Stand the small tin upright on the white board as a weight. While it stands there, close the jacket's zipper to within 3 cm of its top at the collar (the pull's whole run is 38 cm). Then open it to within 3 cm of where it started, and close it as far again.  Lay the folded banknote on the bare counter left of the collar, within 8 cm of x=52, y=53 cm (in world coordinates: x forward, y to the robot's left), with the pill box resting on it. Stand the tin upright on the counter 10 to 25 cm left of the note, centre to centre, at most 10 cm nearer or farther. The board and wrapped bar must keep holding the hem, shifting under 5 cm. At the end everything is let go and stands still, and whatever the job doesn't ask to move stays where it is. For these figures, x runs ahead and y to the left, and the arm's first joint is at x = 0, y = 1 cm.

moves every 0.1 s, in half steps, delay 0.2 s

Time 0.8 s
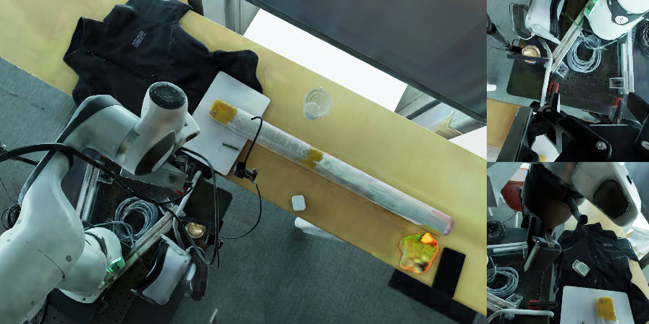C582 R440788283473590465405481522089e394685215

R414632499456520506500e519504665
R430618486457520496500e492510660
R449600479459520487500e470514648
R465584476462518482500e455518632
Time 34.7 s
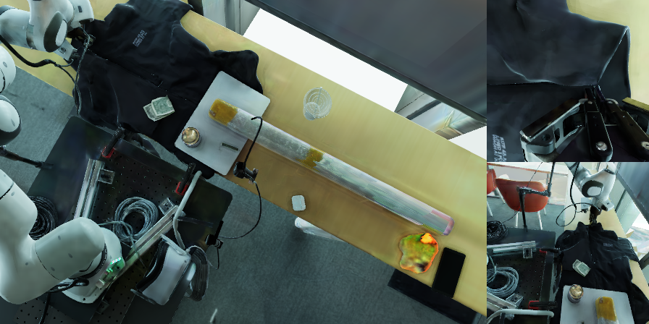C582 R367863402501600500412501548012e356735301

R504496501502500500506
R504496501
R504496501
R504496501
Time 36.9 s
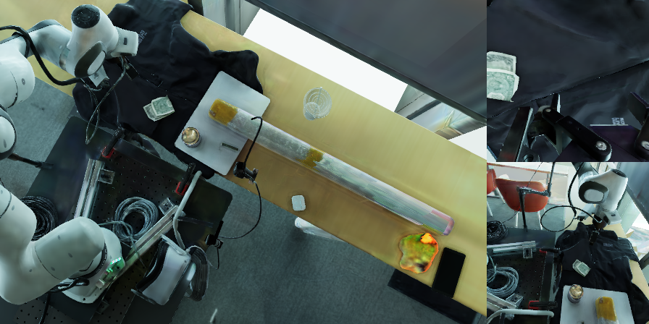C582 R407852375503600498436503577089e364715293

R622506407505526505500
R609514417505524503500
R581518443505518503500
R556520462504514501500
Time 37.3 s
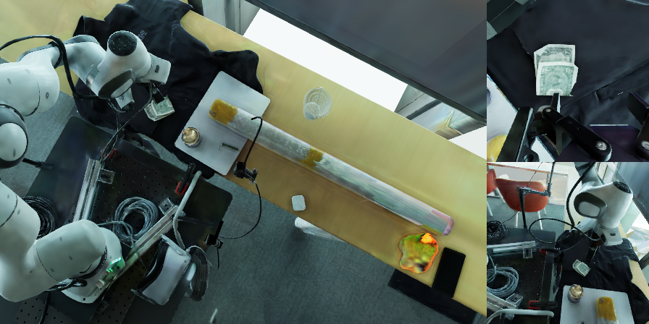C582 R429854358502600498449503586089e372711292

R528512487504506501500
R511508502
R500504512
R500502514
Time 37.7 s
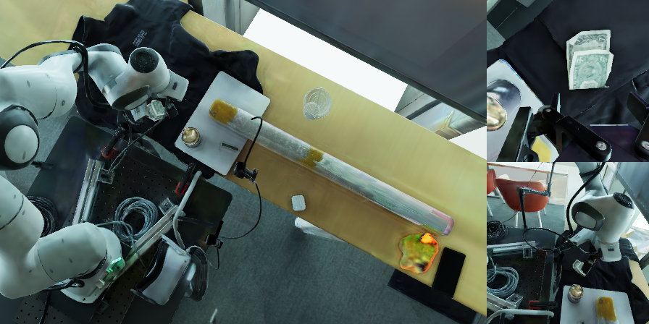C582 R438856350500600497457502590089e377711293

R502502514
R504500513
R504502511
R504502509
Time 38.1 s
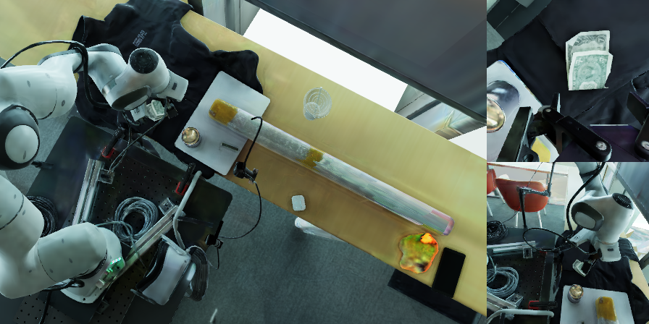C582 R437857350500600498456502590089e377711293

R503502508
R503500506
R503500506
R501500504
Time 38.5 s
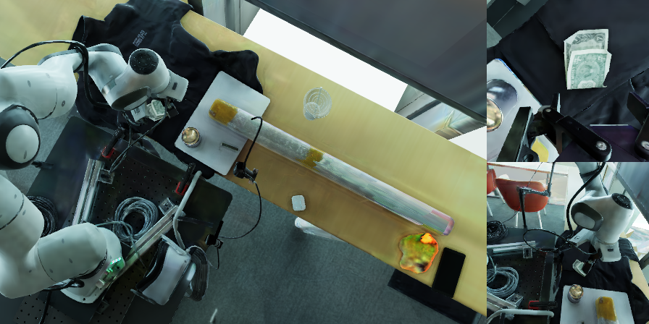C582 R438857351500600499456501590089e377711293

hold
hold
hold
hold
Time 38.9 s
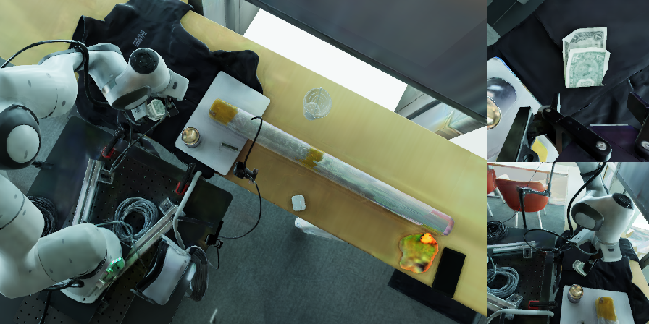C582 R438856351500600500456500590089e377711293

hold
R502518500
R502536498
R502552498
R506564499
R508564499
R508562501
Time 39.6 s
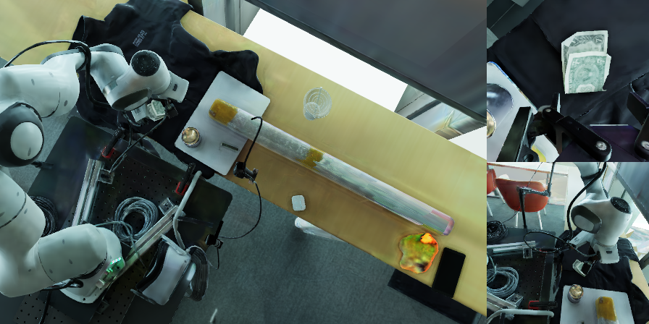C582 R437860351499600500456500590089e378713295

R508550501
R506540499
R506524501
R507512503
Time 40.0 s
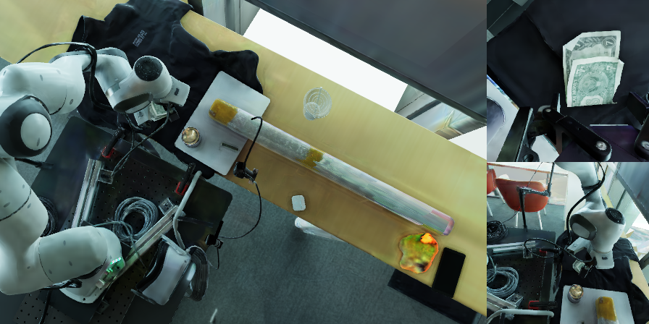C582 R437869350499600499456501590089e379718299

R507502505
R505500505
R505498503
R504500501
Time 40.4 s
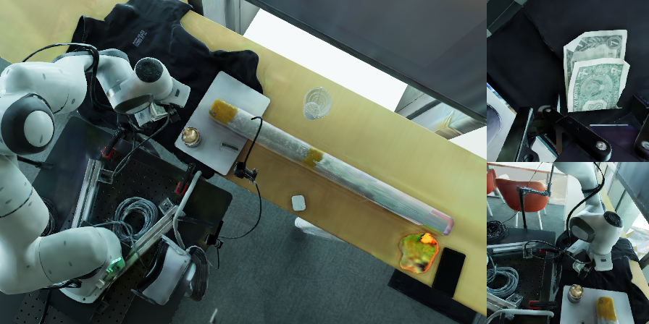C582 R437871350499600499456501590089e379720300

R504500499502500498466
R502500500502500498466
R500500498500500498469
R499502496500500500479
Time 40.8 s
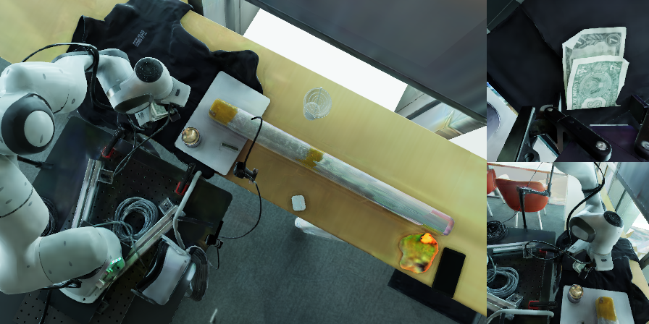C582 R437871351500600500456500590081e379720300

R497506492498500500488
R495506493498500500489
R495508493498500500490
R495506493498500500490
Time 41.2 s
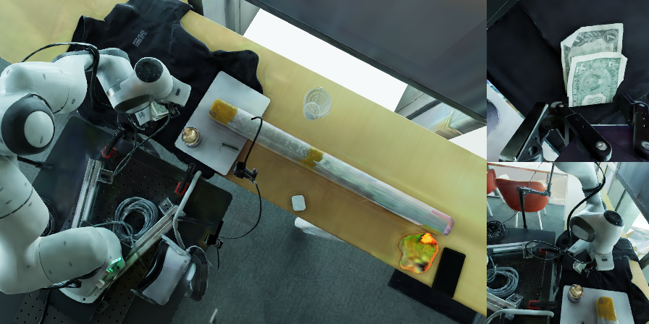C582 R438870351501600501456500590065e379720300

R495506493
R495508493
R495506493
R495506493
R495494493
R495480493
R495460493
R495440493
R492442491
R483452485
R480468479495502505490
R481478475495502505490
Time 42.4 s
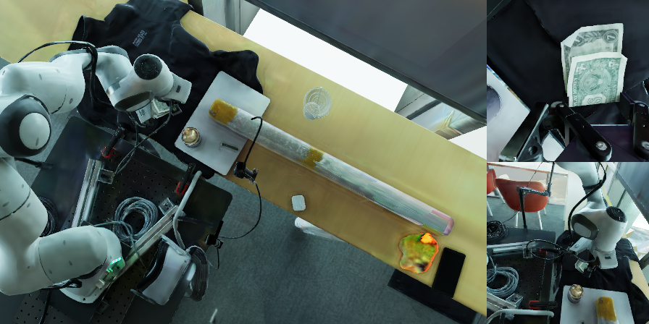C582 R440866353503600502455499589065e378718299

R484482477494502503490
R484484478494502503490
R485484482494502503490
R488486490
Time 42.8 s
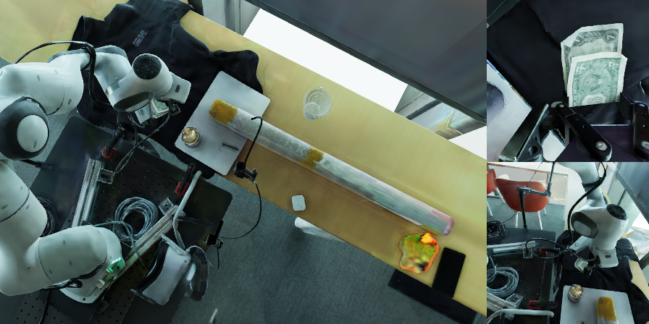C582 R439865352502600501455500589065e378716298

R493490495
R498496498
hold
R504504501
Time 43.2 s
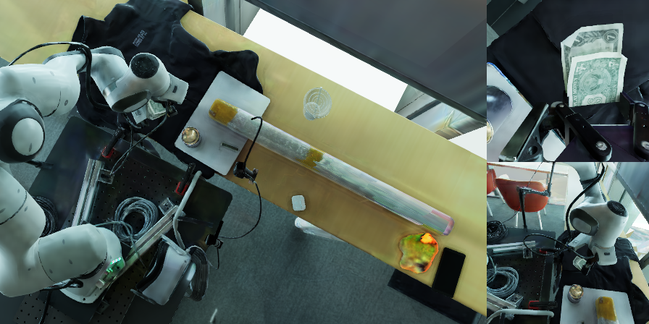C582 R437863350501600499455501590065e377714296

R505504503
R503504504
R503504504
R503504504
R503504504
R503504504
R503504504
R503504504
R503504504
R503504504
R503504504
R503504504
R502502502
R502502502
hold
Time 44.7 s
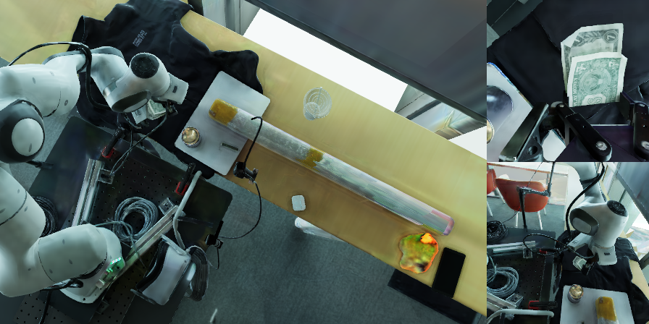C582 R437863350501600499455501589065e377714296

hold
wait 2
R489478506502490502490
R478458512502476502490
R450432529502454502490
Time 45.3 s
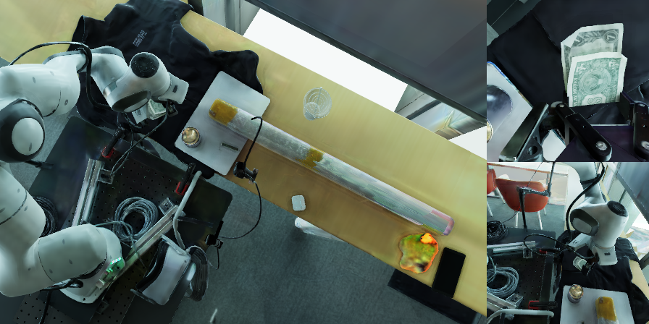C582 R438863350501600499455501589065e377714296

R420410541503436504490
R386416557503422504490
R363430563501416506490
R352450567501412506490
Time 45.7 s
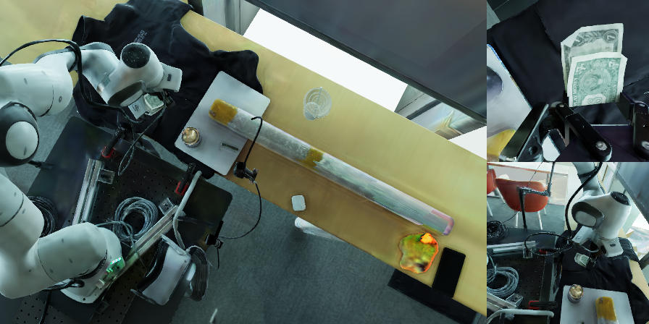C582 R432856356503600499437503578065e375711293

R350466570501410504490
R351476573501410504490
R353480577500410502490
R356482579500410502490
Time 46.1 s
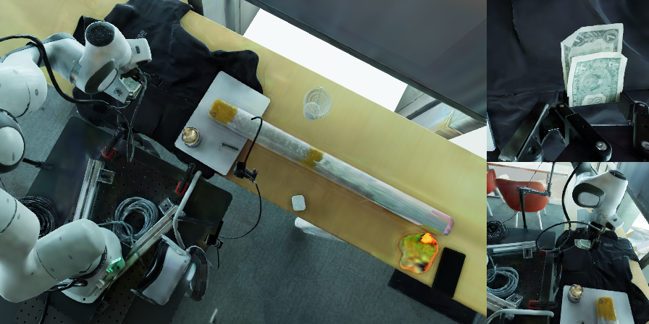C582 R411849367502600500410502544065e370708288

R358484582500408502490
R361488584498408500490
R361494586498408500490
R362498590500410498490
